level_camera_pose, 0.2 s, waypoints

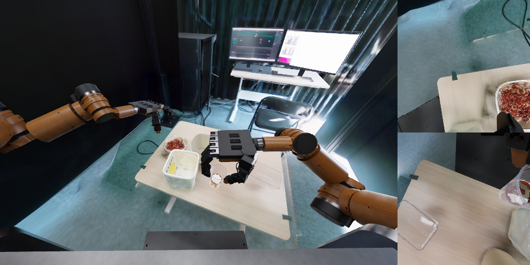R 81 460 284, -4 97 -25, 76 -13 -63, 47, tips -93 -71 151, -108 -128 149, -82 -145 148, -37 -90 43, -18 -109 35. L -236 511 648, 11 96 -26, -20 28 94, 151, tips -93 47 167, -182 207 116, -158 230 113, -37 90 42, -18 109 36. Base. Camera 697, 1 65 76, 100 -2 0
R520615321496597475576487437047t500500500i500500500m500500500r500500500l500500500 L441628412511596474480528594151t500500500i500500500m500500500r500500500l500500500 B500500500

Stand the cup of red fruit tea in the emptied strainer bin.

R520610323496597476576488436046t499500500 L441628412511596474480527594151m499500499 B500500501
